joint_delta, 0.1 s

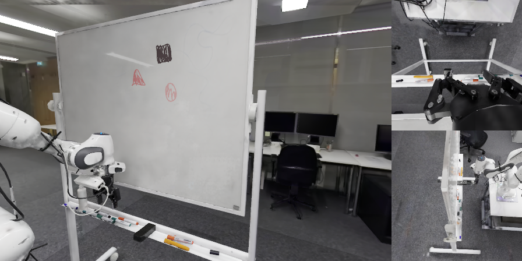R joints -2 -32 1 -157 3 127 -6, 360 -2 213, 1 3 -100, -5 100 2, 87. Camera -191 -724 705, 89 44 -16, 44 -90 1

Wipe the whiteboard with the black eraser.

R467643443526482649420501
